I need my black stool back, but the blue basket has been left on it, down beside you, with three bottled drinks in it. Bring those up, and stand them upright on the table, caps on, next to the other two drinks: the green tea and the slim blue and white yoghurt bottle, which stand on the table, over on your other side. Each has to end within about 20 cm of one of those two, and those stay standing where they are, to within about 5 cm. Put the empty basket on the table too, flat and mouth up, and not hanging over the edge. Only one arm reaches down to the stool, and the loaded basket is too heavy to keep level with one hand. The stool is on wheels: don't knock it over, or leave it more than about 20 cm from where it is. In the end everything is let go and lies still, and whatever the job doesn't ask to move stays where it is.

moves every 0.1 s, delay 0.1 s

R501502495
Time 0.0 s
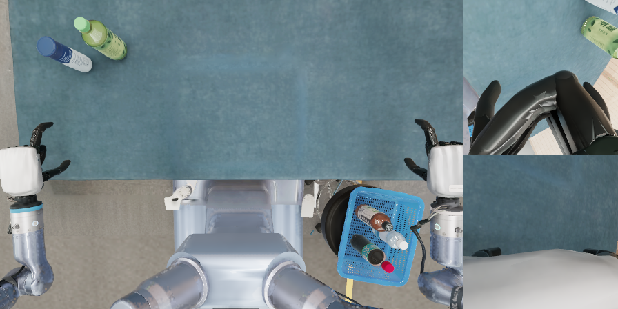C595 R601658246468584544484450585096e619591170 L390664241543579544496453588095e381592168

R502503491500502500500
R504508478500505500500
R504510469500506501500
R507515455498508500492
R510518446497511499492
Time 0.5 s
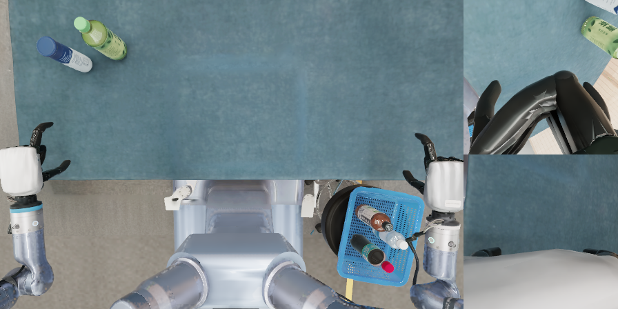C595 R603661235472584546489450586095e619594163 L390664241543579544496453588095e381592168

R511521439493513498493
R510521436489513497500
R510520436486514496500
R510520436484514496500
R510520436483514497500
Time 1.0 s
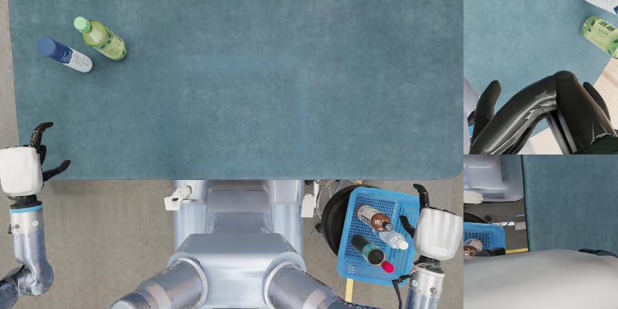C595 R609671204488593534506466594087e615596147 L390664241543579544496453588095e381592168

R512521436482515497500
R511521435482515498500
R511521435483514498500
R511522436487513499500
R510524437490513500500
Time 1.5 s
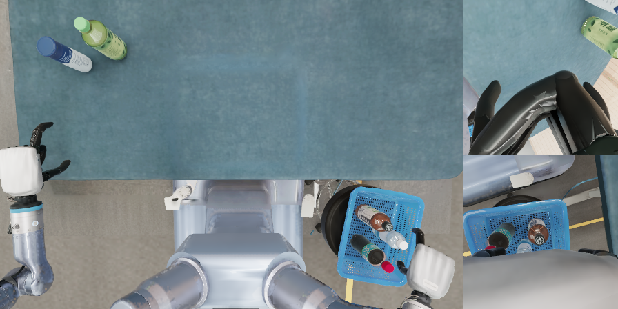C595 R616682172499600507530494595087e610594135 L390664241543579544496453588095e381592168

R509526441494512500500
R508528446498510500500
R507529462500507499500
R505529477500504499500
R501522490
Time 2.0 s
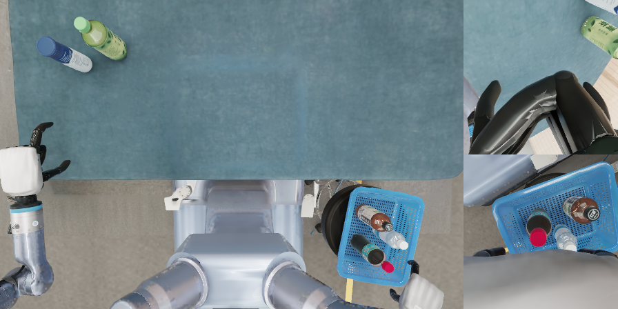C595 R621696146499600500546500589087e601603126 L390664241543579544496453588095e381592168

R500515496
R500508500
R500503500
hold
hold
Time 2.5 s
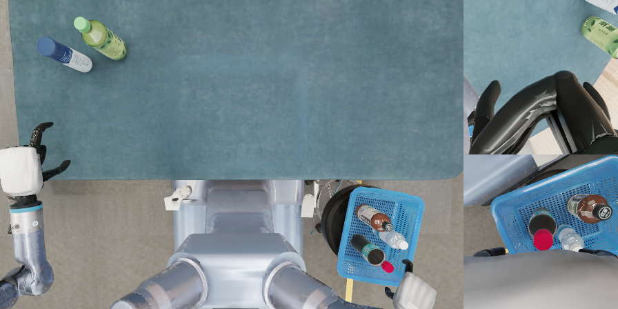C595 R621701144500600500546500589087e598609125 L390664241543579544496453588095e381592168

R500504501
R500508501
R500518501
R501526501500501500500
R501527501
R501524501
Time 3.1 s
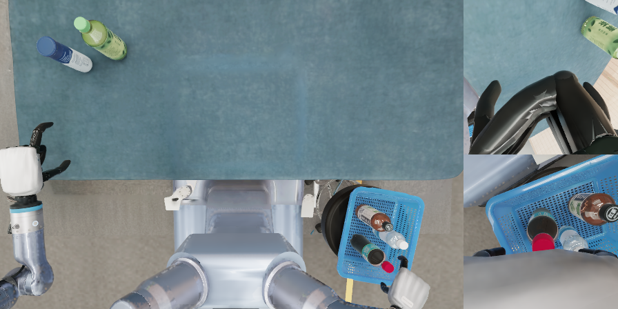C595 R622709144500600500547500588087e595615125 L390664241543579544496453588095e381592168

R501516501500500500495
R500509502500500500495
R500504501500500500460
R500502501500500500460
R500500501500500500460
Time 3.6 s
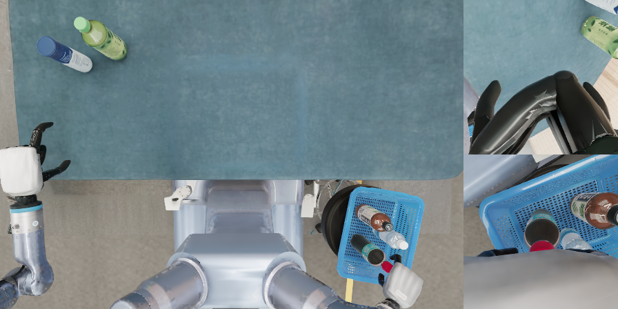C595 R622715144499600500548500588047e591621126 L390664241543579544496453588095e381592168

R500500501500500500464
R500500500500500500474
R500500500500500500474
R500500500500500500474
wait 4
R500495500
R500490500
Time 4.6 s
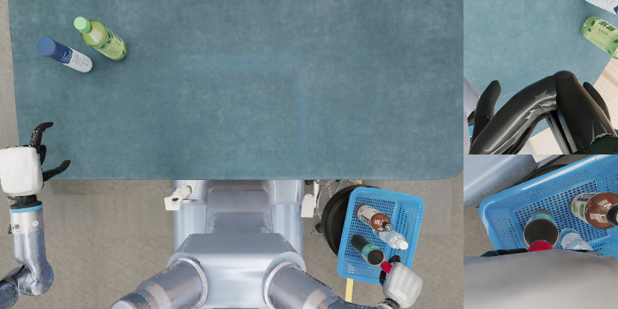C595 R622715145499600500548501588031e592620126 L390664241543579544496453588095e381592168

R501478501
R501467502500499499490
R498454505501497499490
R494445508501495499490
R490440515501492499490
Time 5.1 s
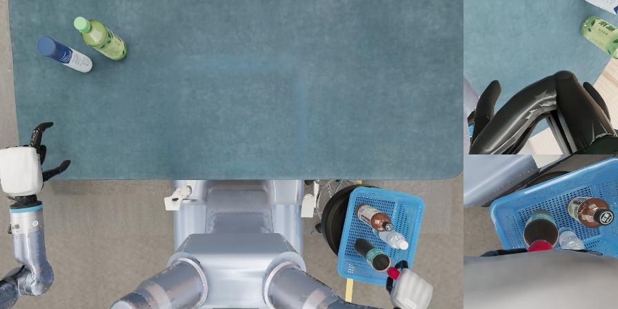C595 R620701146499600499544501590031e599607126 L390664241543579544496453588095e381592168

R486439521501490500490
R485442529501487500490
R486444536501485500490
R490448543501484500490
R492452547501484499490
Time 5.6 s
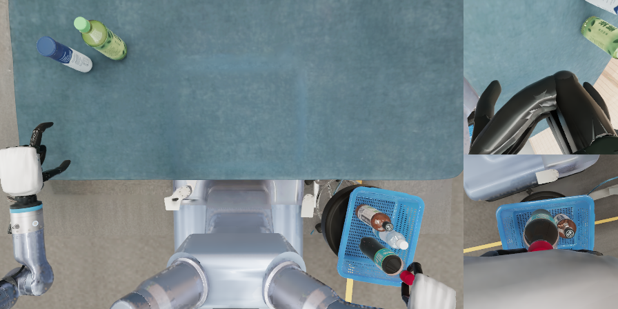C595 R612672160499600499523501597031e608583134 L390664241543579544496453588095e381592168

R494458551501483499490
R494461554500482500490
R495466558500481499490
R495469561501480499490
R493474562501480499490
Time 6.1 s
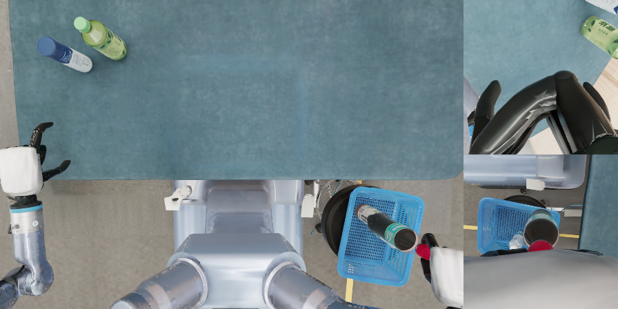C595 R608653187499600499492501600031e609560155 L390664241543579544496453588095e381592168

R491477564501479498490
R487482564501480498490
R483484565501480498490
R477488563501482499490
R473491562502482499490
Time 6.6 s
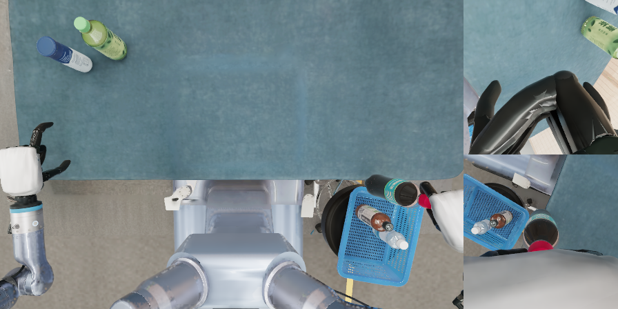C595 R600644219499600498459502591031e600544170 L390664241543579544496453588095e381592168

R467494559502484499490
R463495556501485499490
R456496552501487500490
R452497550502487500490
R448497544501489501490
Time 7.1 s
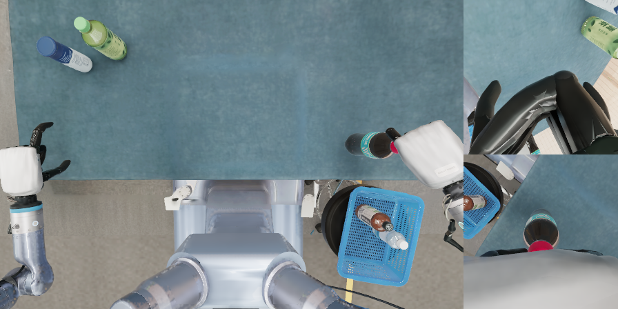C595 R581642246501600499437501578031e598544176 L390664241543579544496453588095e381592168

R445497541500489501490
R441497536500490501490
R438497533501491500490
R435497526501493501490
R433497521500494502490
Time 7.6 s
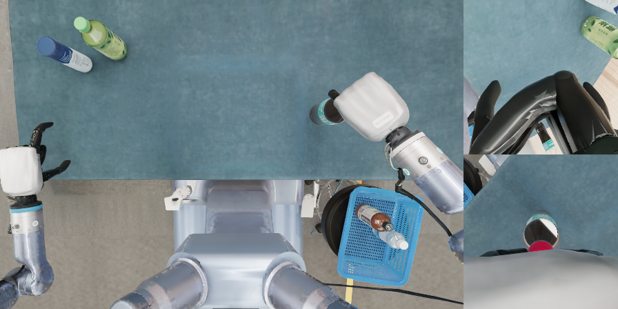C595 R553642265503600500425502566031e599549190 L390664241543579544496453588095e381592168

R431497515499495503490
R431497513499495503490
R431497511500495502490
R432496510501495501490
R431495508501496501490
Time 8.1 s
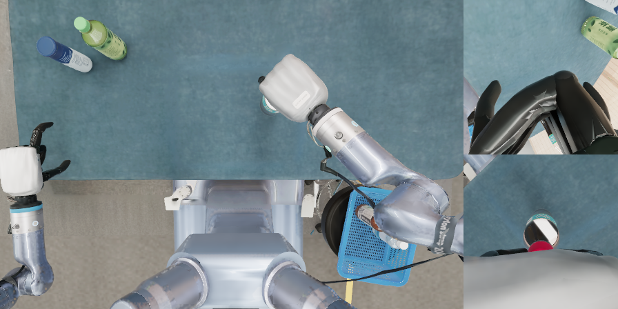C595 R519642271501600499419502559031e584551210 L390664241543579544496453588095e381592168

R432495506501496501490
R432496504501495501490
R432496504501495500490
R432497503501495500490
R432498501501495500490
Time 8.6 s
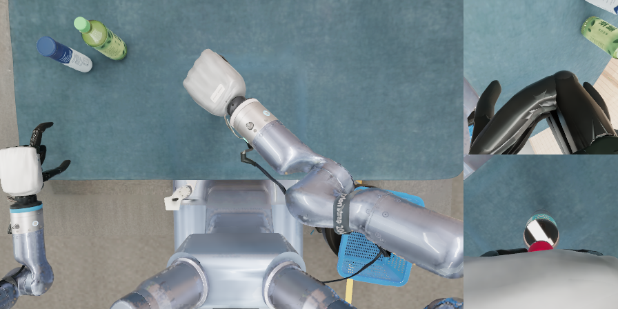C595 R484641272501600498415501552031e556551219 L390664241543579544496453588095e381592168

R433499500501495500490
R433500500502495500490
R433500500502495501490
R433501499501495501490
R434502499501494500490
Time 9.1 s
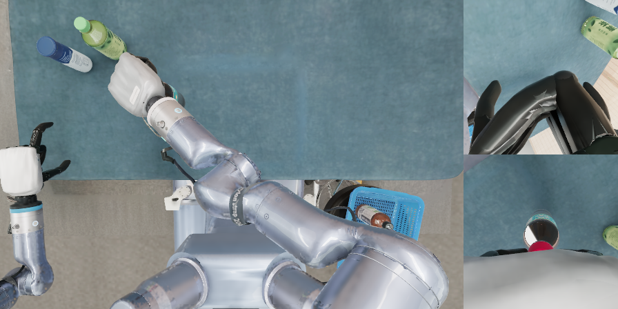C595 R450643271501600499411501545031e529558216 L390664241543579544496453588095e381592168

R434503498501494500490
R442508498501495500490
R449511498501496500490
R467515499
R478516500502497500490
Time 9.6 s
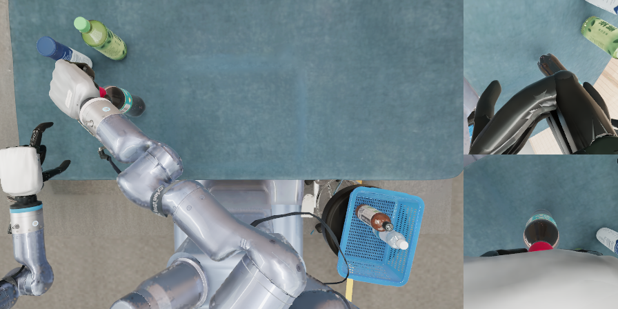C595 R422648269501600498407502537031e508574208 L390664241543579544496453588095e381592168

R490512502
R496507503
R498502504
R500503503
R501503502
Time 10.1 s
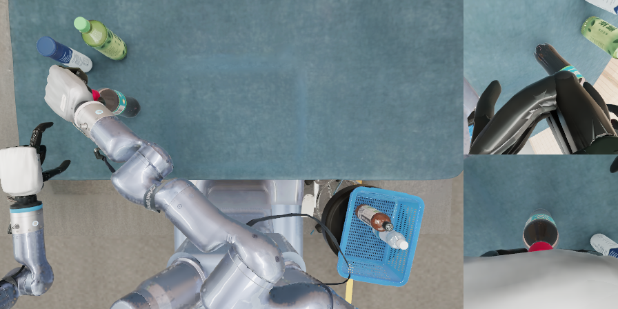C595 R417653269501600500406501535031e504583207 L390664241543579544496453588095e381592168

R501503501
R501502501
R502502500
R502502500
R501502500
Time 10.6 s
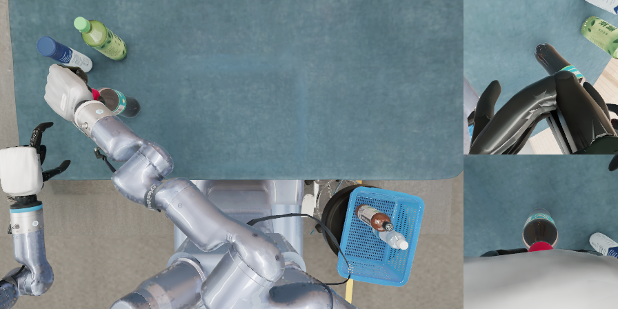C595 R417653269500600500406500535031e505584207 L390664241543579544496453588095e381592168

R501502501
R501502500
R501502500
R501502500
R501502500500500500531
R501502500500500500531
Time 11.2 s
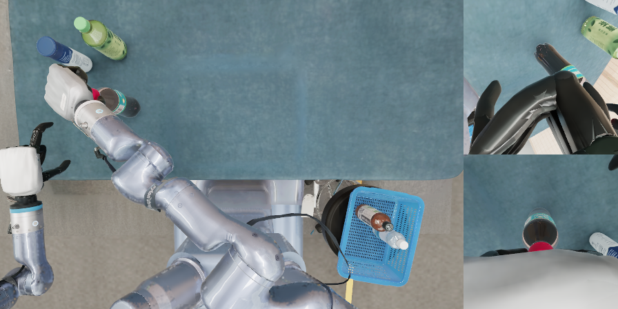C595 R417653269500600500406500535031e505584207 L390664241543579544496453588095e381592168

R501502500499501500520
R500499500500500500506
hold
hold
R500499501
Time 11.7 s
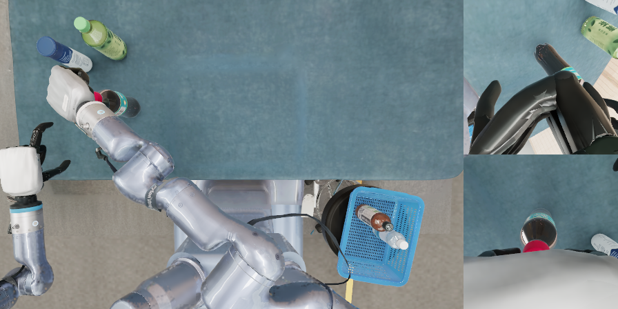C595 R417654269501600500406501535050e505584207 L390664241543579544496453588095e381592168

hold
hold
hold
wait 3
R500495501500500500505
R501490501500501500505
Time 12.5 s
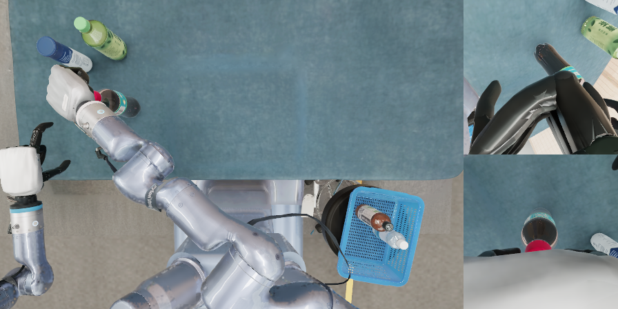C595 R417653269501600500406501535050e505582207 L390664241543579544496453588095e381592168

R506478501500501500510
R511470501500501500509
R524467506500504501514
R538471508500506501512
R552480510500508500517
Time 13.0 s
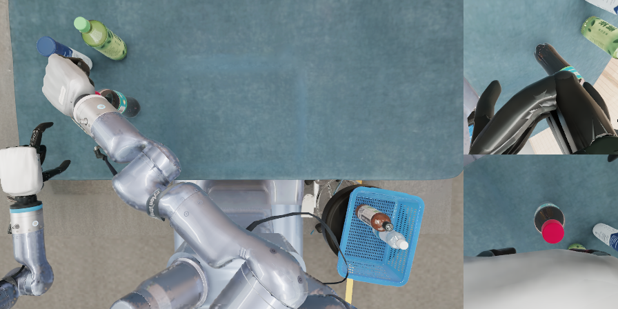C595 R425641271500600499408501540063e510569208 L390664241543579544496453588095e381592168

R561486512500510500513
R565492511500511500509
R565493511500511500506
R567495511500511500500
R568495511501511500500
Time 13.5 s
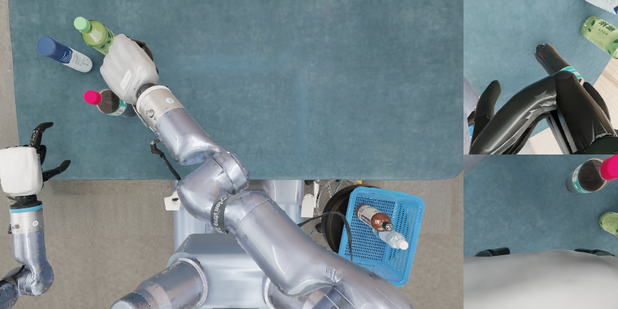C595 R457636277500600499417501556077e527551210 L390664241543579544496453588095e381592168

R567497509500510500500
R567498508500510500500
R568500508500511500500
R568501506500511500500
R568502504500511500500
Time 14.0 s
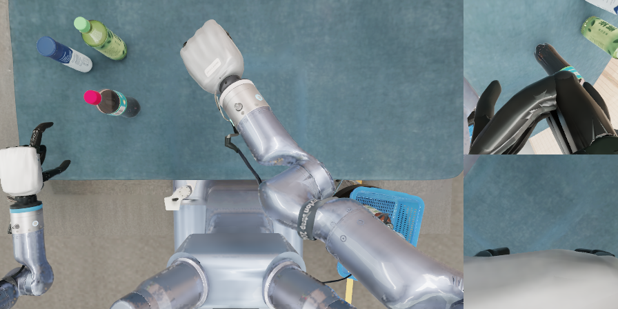C595 R492635282500600499429501570077e545544211 L390664241543579544496453588095e381592168

R568502503500511500500
R568503502500511500500
R568503501500511500500
R568504498500510500500
R568504497500510500500
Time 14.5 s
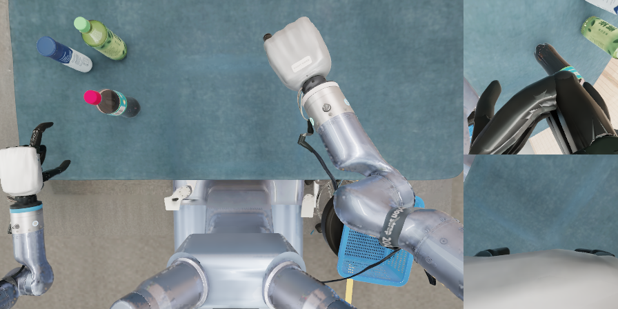C595 R527636284500600499443501582078e564542209 L390664241543579544496453588095e381592168

R569504494500511500500
R569504492500511500500
R568505489500510500500
R568505487500510500500
R567506482499511500500
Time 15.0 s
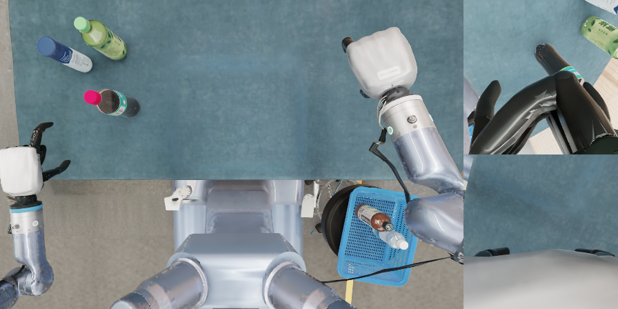C595 R561638281499600500459500591078e582542201 L390664241543579544496453588095e381592168

R566506479499511499500
R564508475500511499500
R563508472500512499500
R560510466499512499500
R558510464500512499500
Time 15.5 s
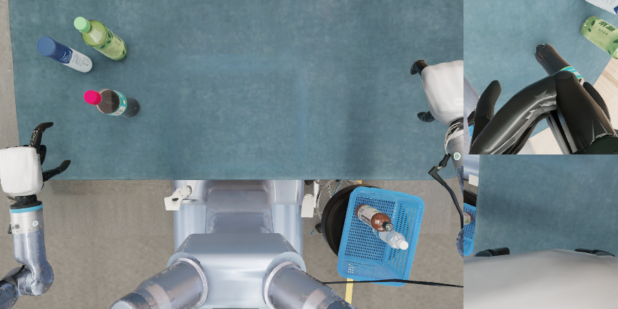C595 R594641269499600499478500598078e593544192 L390664241543579544496453588095e381592168

R555512459500513500500
R552513456499513500500
R548514452499513499500
R545515450500514499500
R539520447500515500500
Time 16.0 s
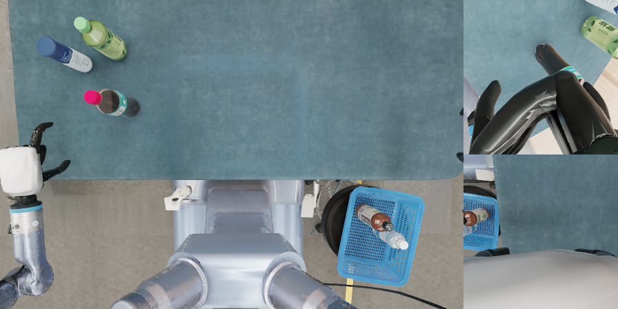C595 R621647248500600500501500600078e599547186 L390664241543579544496453588095e381592168

R535523445499515500500
R529526443499515501500
R525528442499516501500
R520531441499517500500
R517533441500517500500
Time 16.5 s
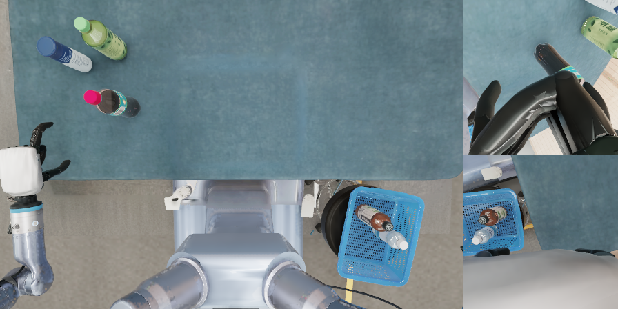C595 R638659220500600500529501596078e609560184 L390664241543579544496453588095e381592168

R512536442500518501500
R509538444500518500500
R504541446500517500500
R502543446500517501500
R500545449500517501500
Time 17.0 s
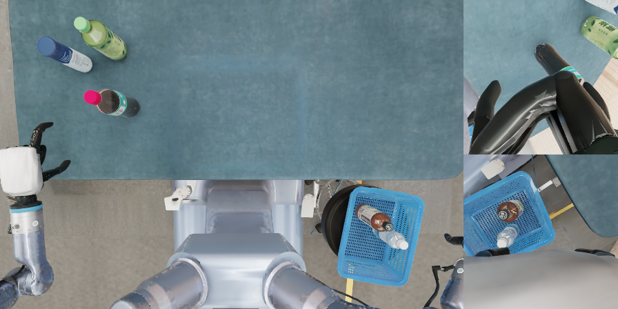C595 R645678191500600500557500582078e618585174 L390664241543579544496453588095e381592168

R499547450500517500500
R496549453500516500500
R496550454500515500500
R495550459500513501500
R495550461499512501500
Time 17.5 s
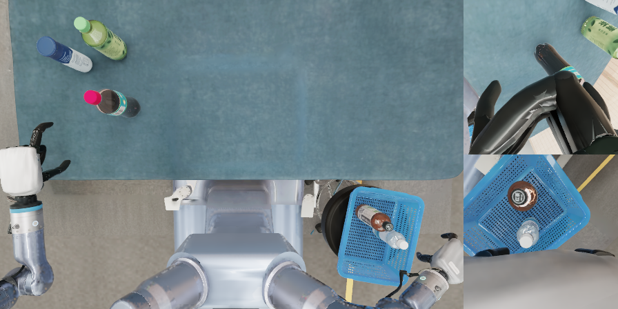C595 R645702166500600500578500563078e615610161 L390664241543579544496453588095e381592168

R496543472500509500500
R496536481500506500500
R497525491500503501500
R497516496
R499508499
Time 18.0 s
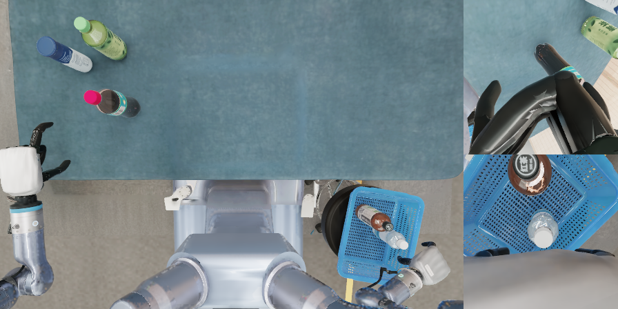C595 R644720156499600500584501554078e607625154 L390664241543579544496453588095e381592168

R499504499
hold
hold
hold
R499505500
R499508500
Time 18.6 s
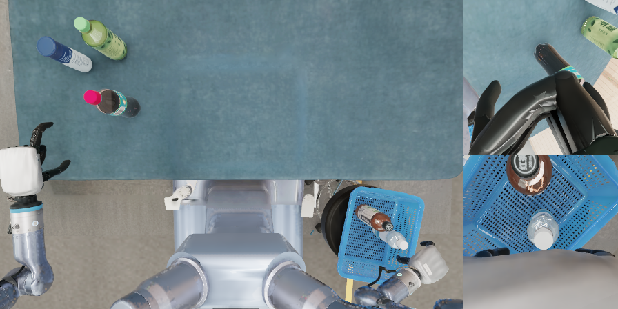C595 R644722155499600500584501553078e606626154 L390664241543579544496453588095e381592168

R499518501500501500500
R500525501
R498525501500501500496
R499522500
R499515500
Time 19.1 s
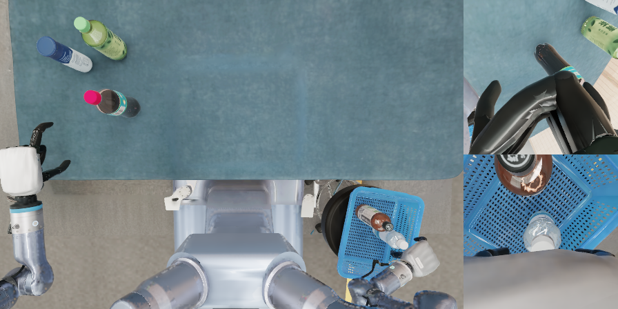C595 R644731156500600500585500552078e600633153 L390664241543579544496453588095e381592168

R499509500
R500504500501500500460
R499502500501500500460
R499501500500500500460
R499500500499500500466
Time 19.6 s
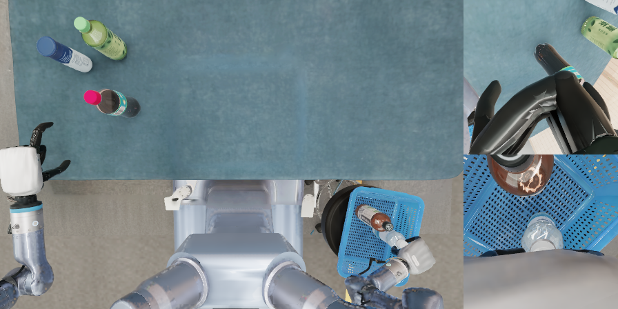C595 R644735156500600501585500552032e597636153 L390664241543579544496453588095e381592168

R500500500500500500478
R500500501500500500478
R500500501500499500478
hold
hold
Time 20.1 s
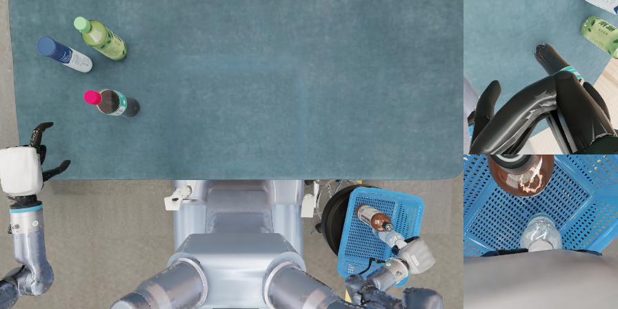C595 R644735156500600500585500552028e597636153 L390664241543579544496453588095e381592168

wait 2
R500495500
R500490500
R503476501
R507465503
R511452508500497498490
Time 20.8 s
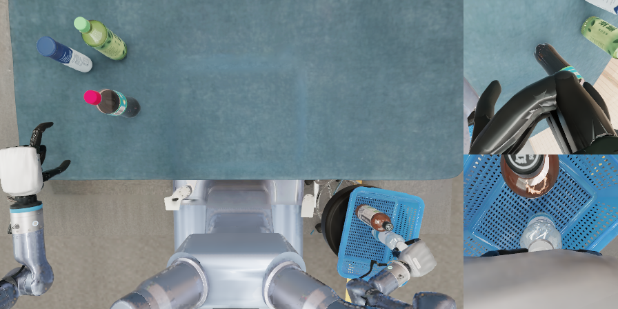C595 R643729155498600500585502552028e602631153 L390664241543579544496453588095e381592168

R513443512500494499490
R517438521501491498490
R519437527500488498490
R513440536500486499490
R508442540500486498490
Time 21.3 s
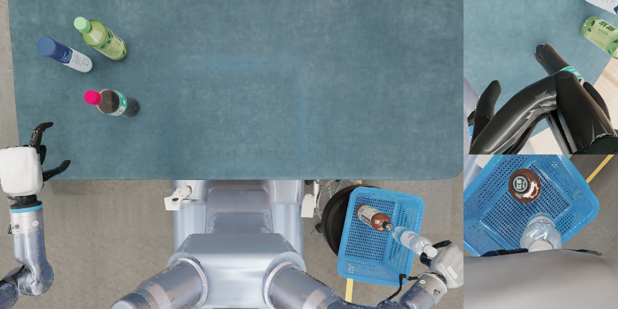C595 R648701165498600499577502564028e615607158 L390664241543579544496453588095e381592168

R501446545501485499490
R497448548501485499490
R494453551501484499490
R492457554501484499490
R490462557500483499490
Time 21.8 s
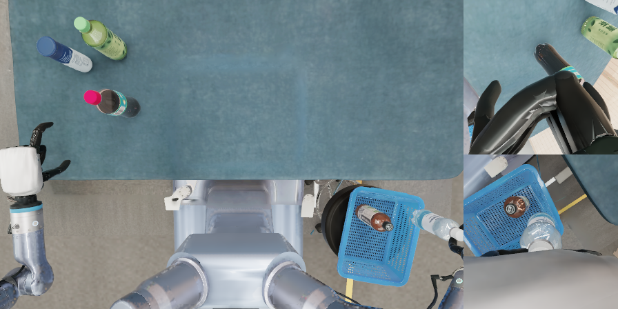C595 R645676188499600499557501582028e618582170 L390664241543579544496453588095e381592168

R488466560501482499490
R484474562501481499490
R481480562500481499490
R475487564501482500490
R472492565501483500490
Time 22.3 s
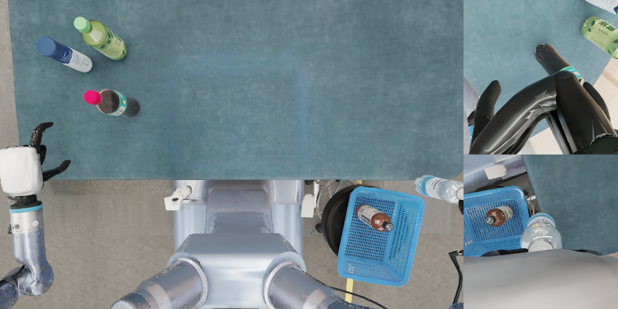C595 R636664218499600498527502596028e612564181 L390664241543579544496453588095e381592168

R466496561501485500490
R464497559502486499490
R458499557501486501490
R454499554501486501490
R451497551502487500490
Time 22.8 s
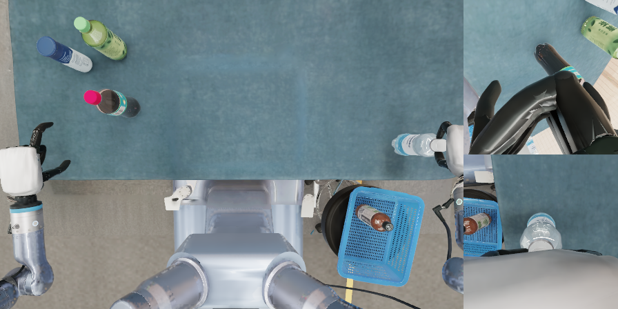C595 R617663247500600498501502600028e607561193 L390664241543579544496453588095e381592168

R448498547501488500490
R443498543501488501490
R441497540501488501490
R438496535501488501490
R436496532501489501490
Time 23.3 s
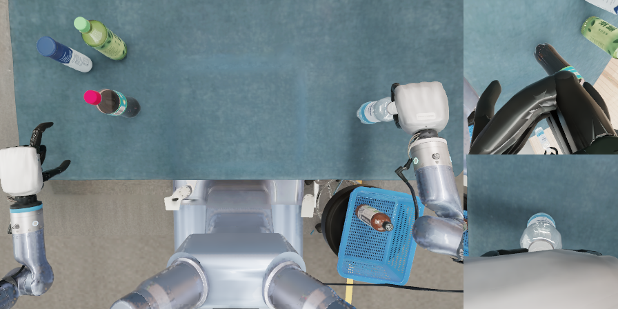C595 R589663268501600498480502598028e600563206 L390664241543579544496453588095e381592168

R435496527501489501490
R433495524501489501490
R433495521501489501490
R431494519501489501490
R431494515501489500490
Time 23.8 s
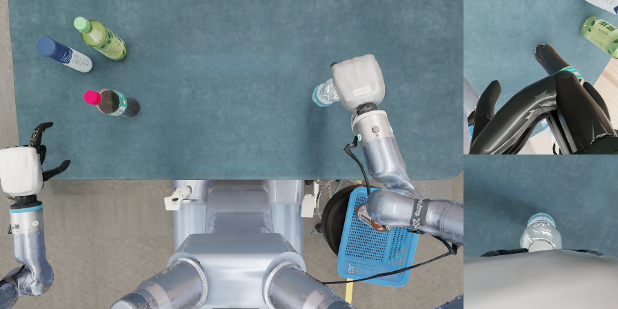C595 R556662279500600498462502593028e586565218 L390664241543579544496453588095e381592168

R430494513501489501490
R430495511501489501490
R430495510501489500490
R429495508501489501490
R429495506501489501490
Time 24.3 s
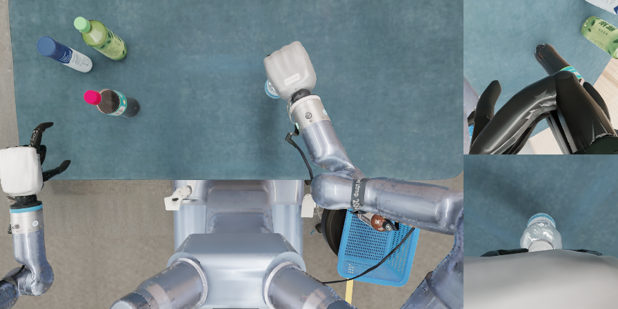C595 R522661283501600498445502584028e567566227 L390664241543579544496453588095e381592168

R430497505501489501490
R429497504501489501490
R430498502501489500490
R429498501501489501490
R429500500500489501490
